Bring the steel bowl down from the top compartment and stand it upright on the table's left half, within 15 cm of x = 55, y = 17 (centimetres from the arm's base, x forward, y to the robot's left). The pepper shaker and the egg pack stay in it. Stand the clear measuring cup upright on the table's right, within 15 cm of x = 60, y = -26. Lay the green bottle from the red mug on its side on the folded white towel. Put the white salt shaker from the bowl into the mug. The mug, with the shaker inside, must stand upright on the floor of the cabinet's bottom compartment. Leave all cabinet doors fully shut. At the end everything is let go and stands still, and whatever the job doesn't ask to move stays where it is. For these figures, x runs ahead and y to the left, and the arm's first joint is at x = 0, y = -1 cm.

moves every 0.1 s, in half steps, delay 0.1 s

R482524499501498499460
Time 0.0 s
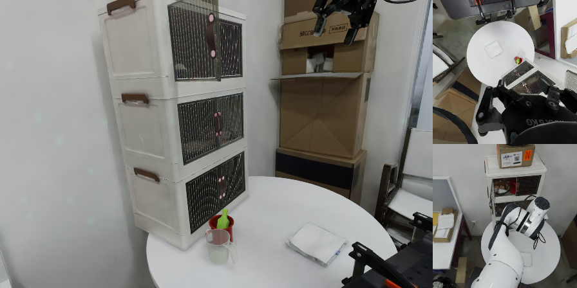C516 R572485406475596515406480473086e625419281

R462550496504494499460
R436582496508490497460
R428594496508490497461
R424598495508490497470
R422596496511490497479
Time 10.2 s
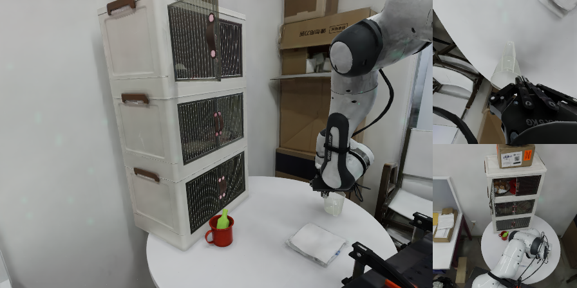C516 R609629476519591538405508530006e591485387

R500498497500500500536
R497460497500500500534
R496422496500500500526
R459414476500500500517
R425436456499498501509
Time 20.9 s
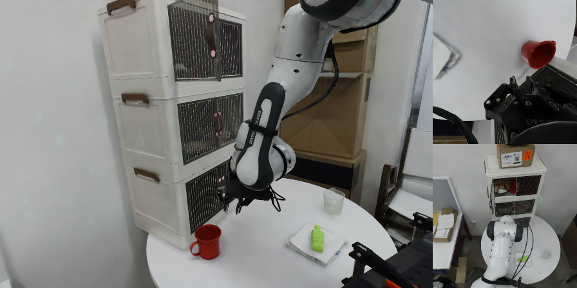C516 R508615432480595523402481495034e564466370

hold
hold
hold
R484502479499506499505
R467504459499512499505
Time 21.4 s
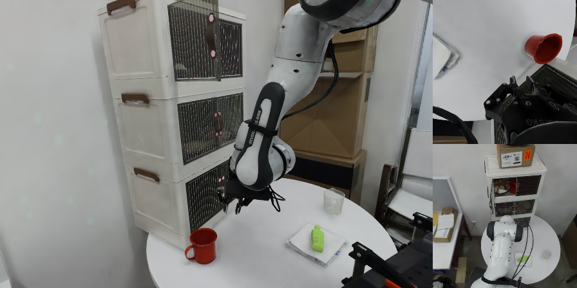C516 R507615432480595523402481495035e563466368

R445506431501518499500
R436506420501520499500
R445522431501518499500
R456538451501518499500
R483558489503510500500
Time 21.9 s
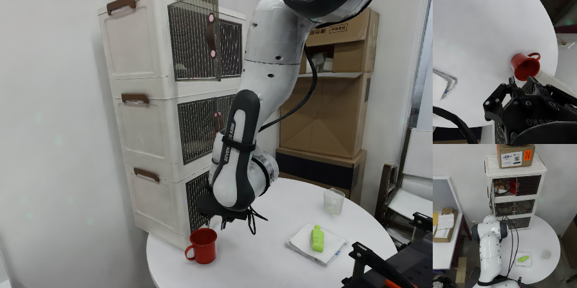C516 R493618414484596524402481511039e548468355

R493564507
R501564521
R500560520
R494534508
R494510503
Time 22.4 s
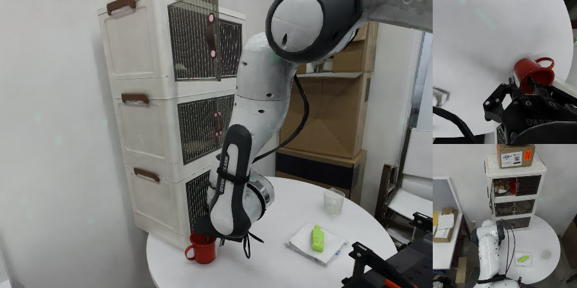C516 R492633415485595526403482513039e543481354

R497496500
hold
hold
hold
hold
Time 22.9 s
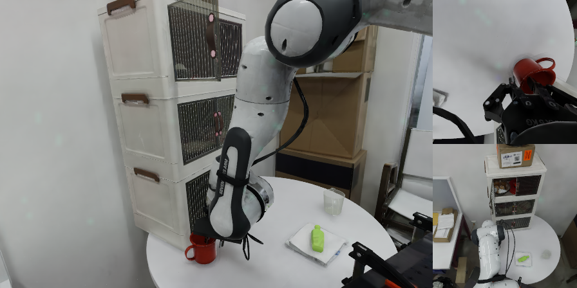C516 R491633415485595526403481513039e543483355

hold
R500500500500502500460
R500500500500502500460
R500500500500500500463
R500500500500500500472
R500500500500500500481
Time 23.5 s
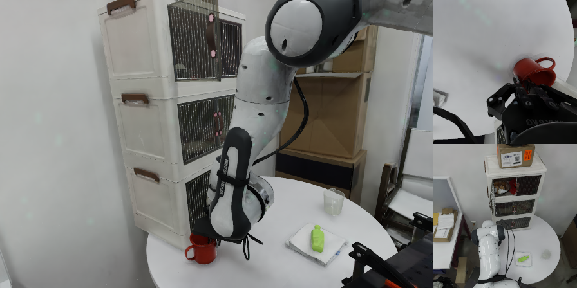C516 R491633415485595526403481514014e543483355

R500500500500500500490
R500500500500500500492
R500500500500500500492
R500500500500500500492
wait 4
R507484499
R514470500
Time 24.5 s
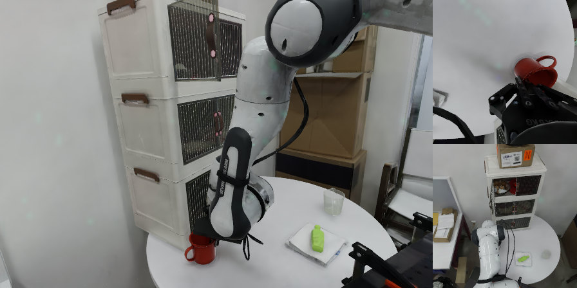C516 R492633415485595526403481514008e543482355

R520458500
R520458500
R511478497
R503492497
hold
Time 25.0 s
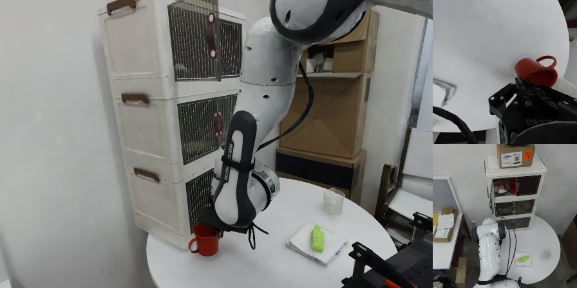C516 R495626415485595526403481514008e545475355

hold
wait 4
R523500517
R547500532501498499492
R577498554500496500492
R586494558500494500492
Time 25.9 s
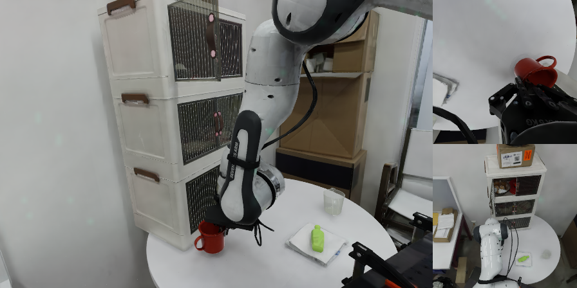C516 R502626420486595527403482513008e549475359

R589492561499494501492
R588494556499494501492
R582496554499494501492
R585494556500494500492
R585494556500494500492
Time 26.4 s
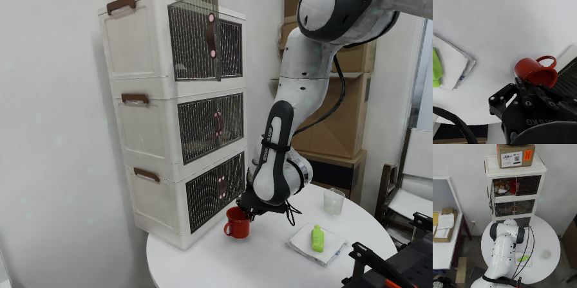C516 R526625437484595526402481508008e568473375

R585496556497494500492
R585496559497494500492
R585496562500494500492
R584498558500494500492
R581502555499494501492
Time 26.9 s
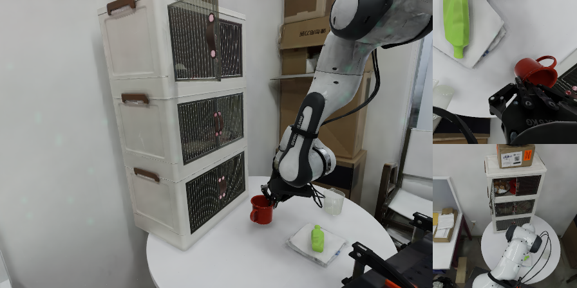C516 R550624453483595525402482503008e591474384

R584500561499494501492
R585498562499494501492
R582500559497494500492
R578500558497494500492
R569524552500494500492
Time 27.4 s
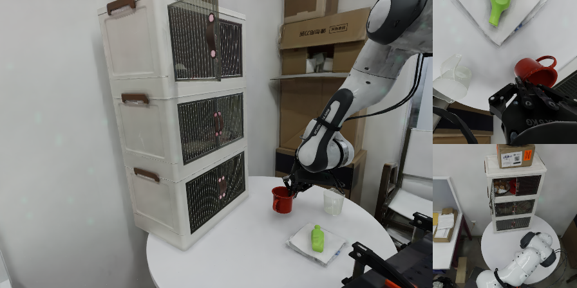C516 R573623469482595524402482498008e614480388

R560548545
R524550521
R500532508
R489510497
R496508499
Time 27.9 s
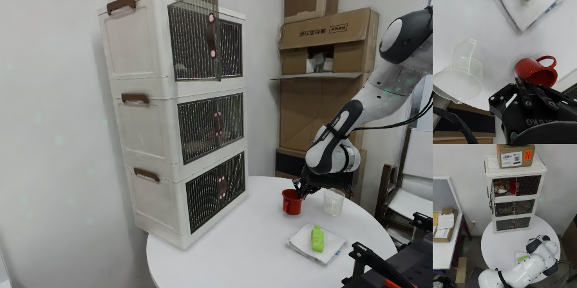C516 R583632477481595524402481496008e622491388

R501508499
R497504497
R496502499
R497502497
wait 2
R497500497497496500540
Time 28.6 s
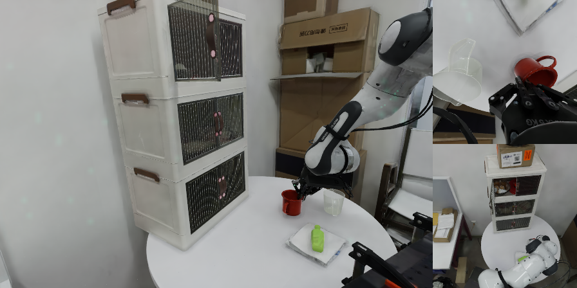C516 R583633477481595524402481496008e622491388

R496498496497496500540
R499456499497498500540
R500420497500498500540
R482390496503496500540
R465392496508494500540
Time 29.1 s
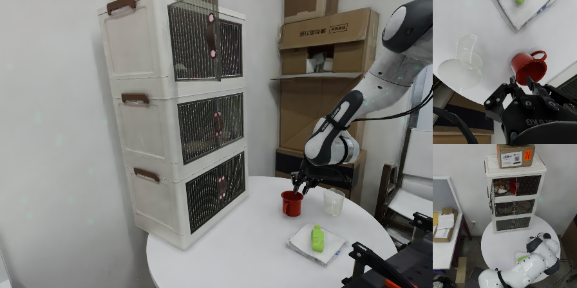C516 R582621478480595524402481493039e622483387

R443400500516494499540
R436400504518492499535
R435396506520492497526
R439396507520492497518
R441398506520492497510
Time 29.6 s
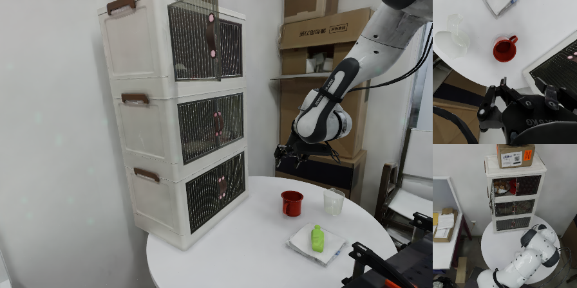C516 R566593481478590537403483484081e614462382

R436400504518492499500
R439398507520492497500
R441398506520492497500
R442396499518494499500
R445396493517494500500
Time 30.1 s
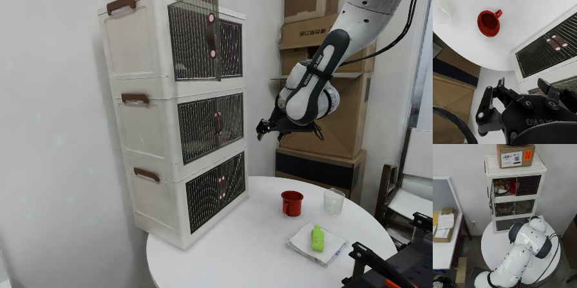C516 R548564483476582552404488473086e602446373

R452394489516494499500
R450394485516494499500
R453392479514494497500
R456392473513494499500
R463392466510496499500
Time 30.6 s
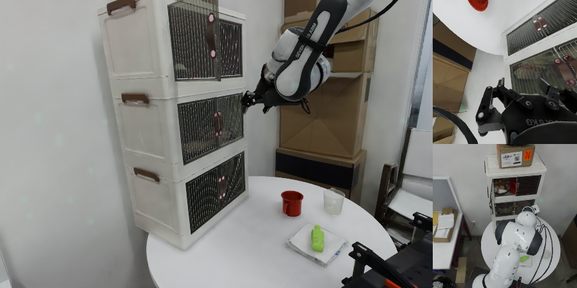C516 R533534481472573562406493466086e595433359

R467392462510498499500
R467392456508498497500
R470394453508496497500
R476394453506498497500
R474396452507498499500
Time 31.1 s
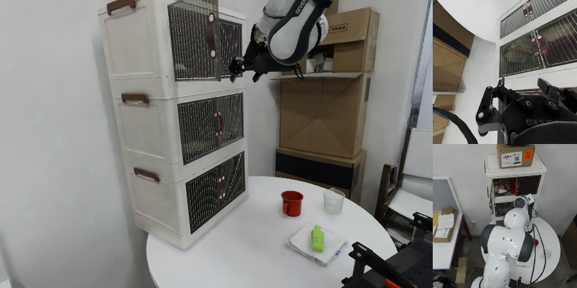C516 R523503471470567568408497462086e595421340

R469394452506496497500
R470396453507496499500
R456404482
R438412506503500497500
R455454517
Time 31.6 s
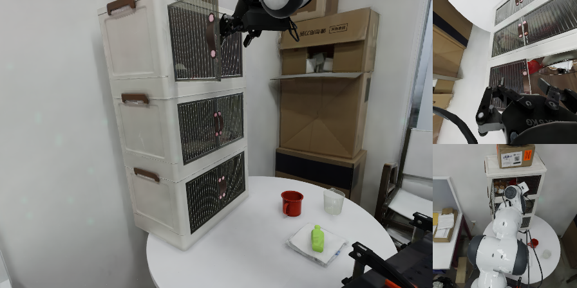C516 R513475462468562572409500459086e600416326

R487492510
R511512503
R506504500
hold
hold
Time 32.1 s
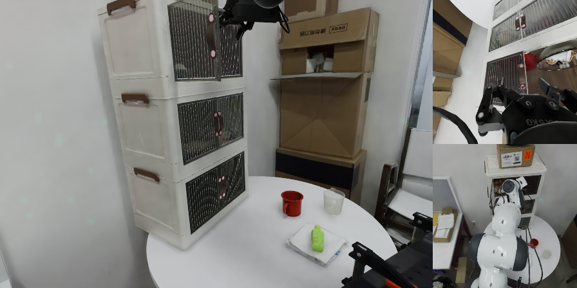C516 R509471464469562572408500460086e598416328

hold
R492498525
R482496552
R472496574501500501500
R470498572
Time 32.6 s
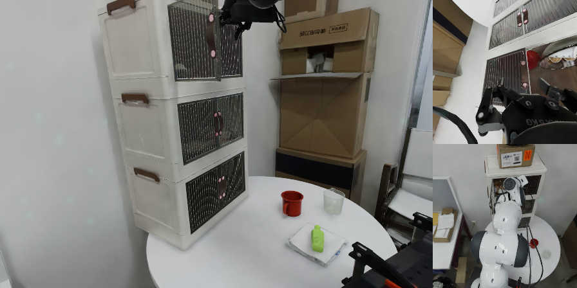C516 R507471470469562572408501460086e596418332

R494496545
R516496524
R527498499499498501500
R527500487499496501500
R564500470500490500500
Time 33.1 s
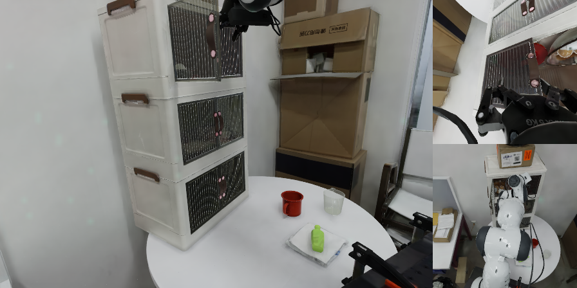C516 R508470477468562572409500459086e594420338

R589500459501484501500
R571500472501490501500
R559502483500490500500
R535504493500490500500
R569502490499488501500
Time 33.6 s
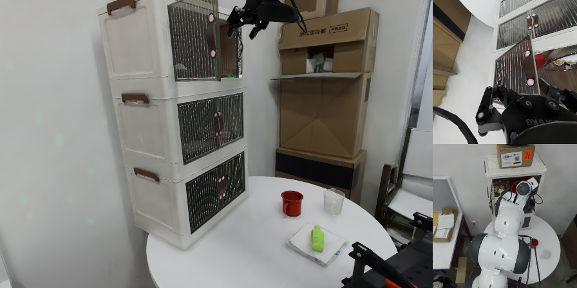C516 R524470471462562569413501450086e600416327

R548498489499492501500
R569498498500488503500
R588502511500484500500
R613502528500482500500
R605494537501482501500
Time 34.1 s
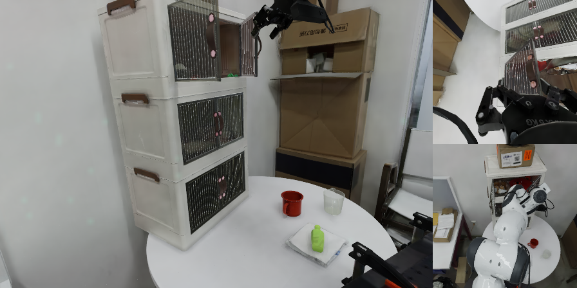C516 R544471471454562564419501441086e603415323

R585500554500482503500
R582504568500482503500
R577500585500482500500
R565498588500482500500
R530500507499490501500
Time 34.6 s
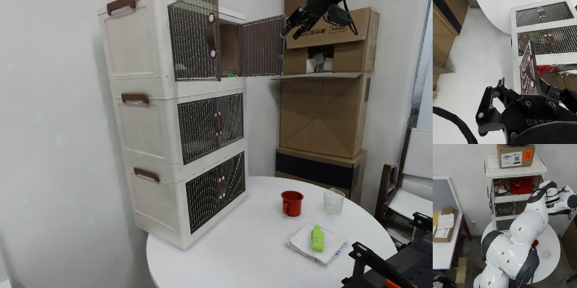C516 R567470486444562555430500429086e607417331

R504502425
R450496386496502504500
R419500411492506509500
R404514447489506509500
R409516446490504507500
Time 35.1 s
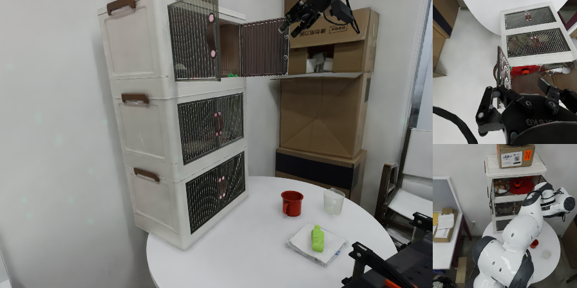C516 R558471471441563551431493428086e607414322

R408504439489504509500
R405506445489506509500
R397518471489506509500
R392522486489506509500
R393524509490504510500
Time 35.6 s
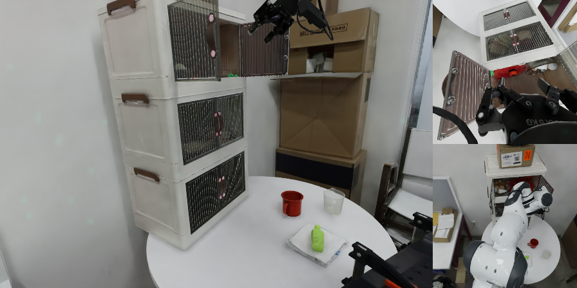C516 R531474457438563546430480432086e604414319

R391524521490504510500
R390526526489504509500
R390524526490504507500
R391524524490506507500
R391524524489506509500
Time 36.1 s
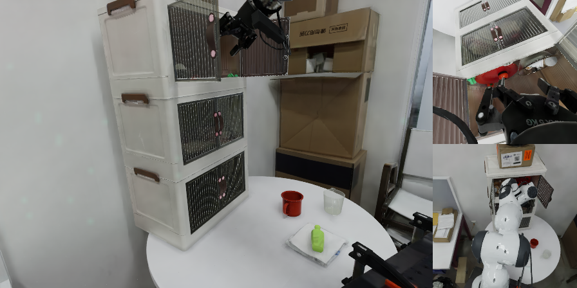C516 R502480461434563541430467437086e596418333

R436514519494502506500
R484502513e484508510
R513496504e496496490
R501496496
R499504499
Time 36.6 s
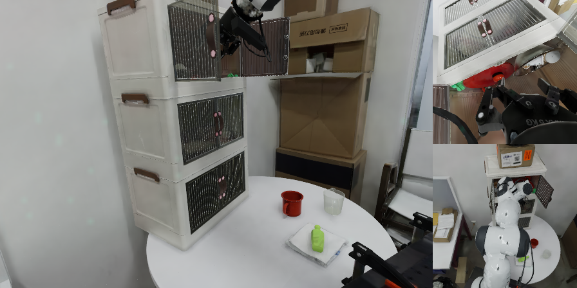C516 R491482463432562539430463439086e591422340

R503504503
hold
hold
hold
hold
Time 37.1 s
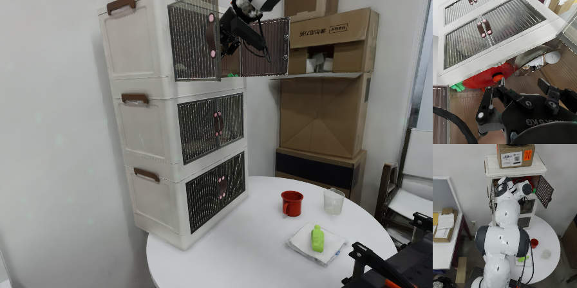C516 R491483463432562540430463439086e591422340

hold
hold
hold
hold
R490508507500500500460
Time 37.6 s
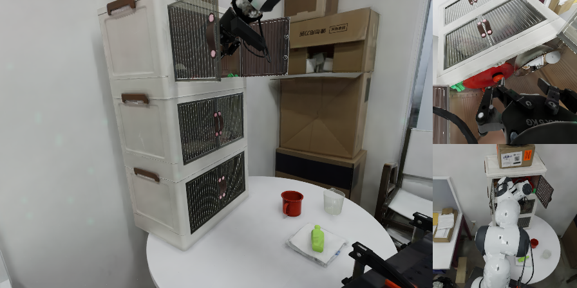C516 R491483463432562540430463439086e590422340

R480516514500500500460
R469526523499500499460
R465528527499500499467
R462528527500502500476
R463528528501502499485
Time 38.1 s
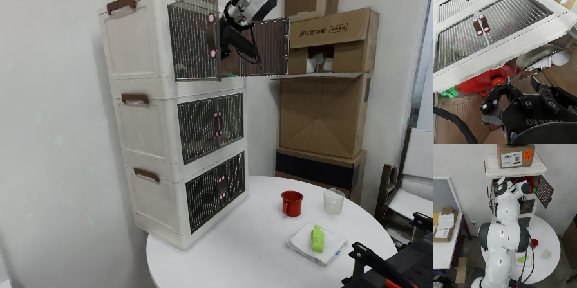C516 R484489467432563539430462439052e586426346

R463530526501500499494
R463528526
R466530526
R462532524
R477518514
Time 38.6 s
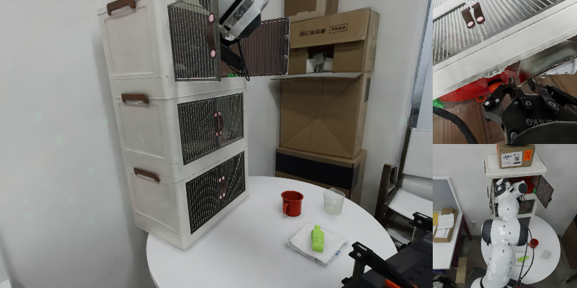C516 R475497473432563539430463439041e580434354

R494502506
R506492500
R506496497
R504502499
hold
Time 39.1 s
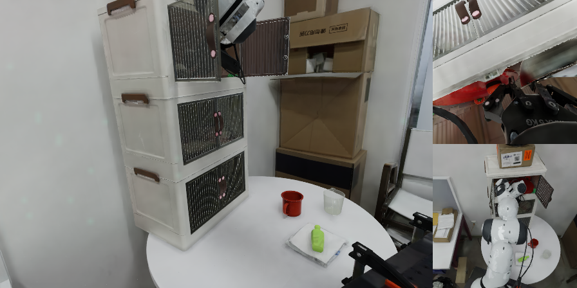C516 R473499475433562539430463439041e578437356

hold
hold
hold
hold
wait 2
R500500500500500500460
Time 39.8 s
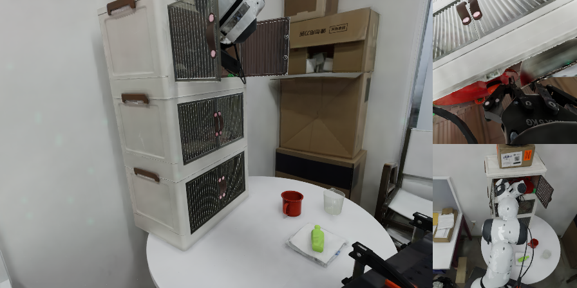C516 R473498475433563539430463439041e578436356

R500500500500500500460
R500500500500500500462
R500500500500500500470
R500500500500500500480
R500500500500500500487
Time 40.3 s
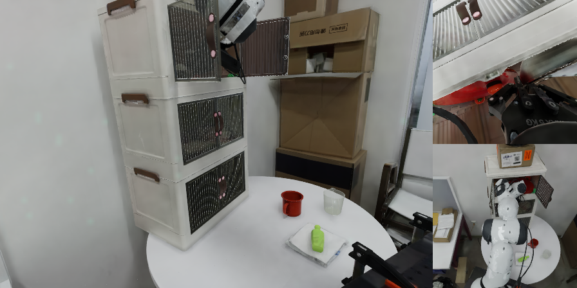C516 R473498475433563539430463439013e578436356

R500502500500500500487
R500502500500500500487
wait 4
R500494500493502504490
R500488500489504509490
R500474500483504514490
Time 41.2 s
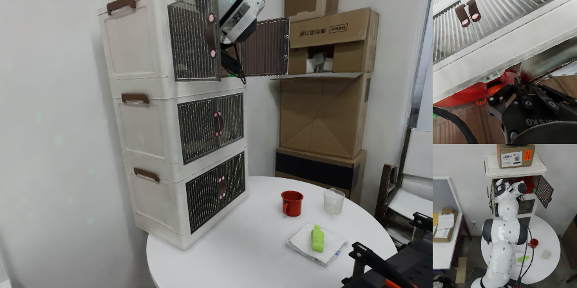C516 R473498475432563538430460441012e578436356

R500464500479506518490
R513460504479504516490
R523460508483504514490
R530460513484504513490
R531458511486502511490
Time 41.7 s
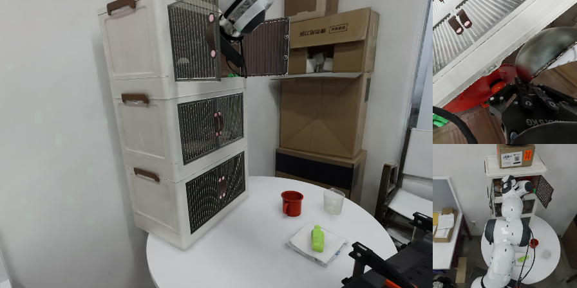C516 R477492476426560531433442453010e582435357

R516472507493500507490
R503484503
R490494499
R494492500
R499490501
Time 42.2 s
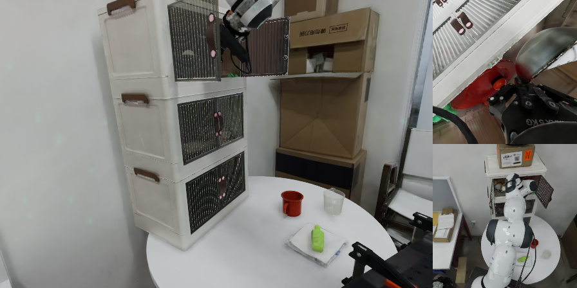C516 R480488477424559529435438456010e584434357

R499490501
R497492500
R497496500
hold
hold
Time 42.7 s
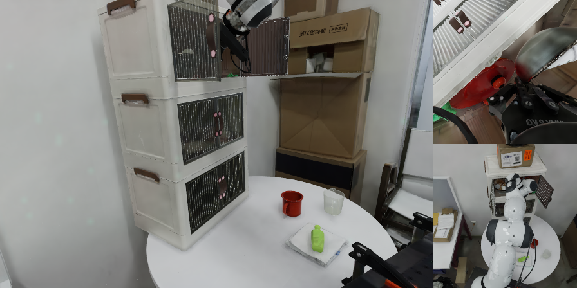C516 R480487477424558529435437456010e585434356

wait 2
R517490503
R537482506
R565470503501500499490
R581468496
R590482474
R596496457
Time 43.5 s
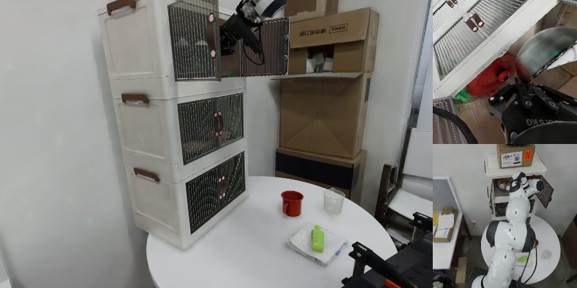C516 R494481478424558530435438456010e590429352

R600504442
R599502438
R597504430500496500490
R597510428
R593518426500492500490
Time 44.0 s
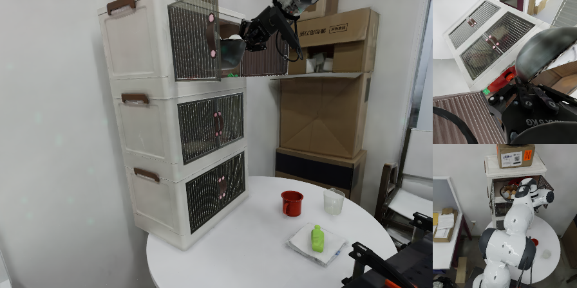C516 R520481464424558529435438455010e601418335

R590524426500488500490
R569552436500478500490
R554574446500472500490
R523592463500468500490
R506590477500468500490
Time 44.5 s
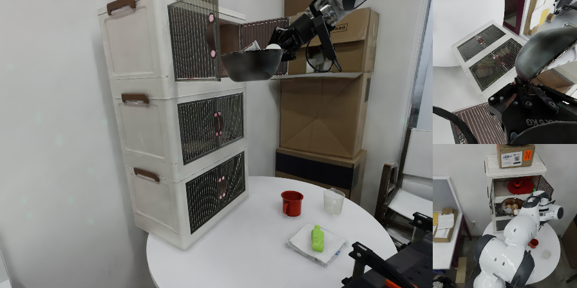C516 R538493447420558515445438444010e606416327

R497588483499466499490
R500588483499466499490
R503592480500468500490
R500596477500468500490
R496602470499466499490
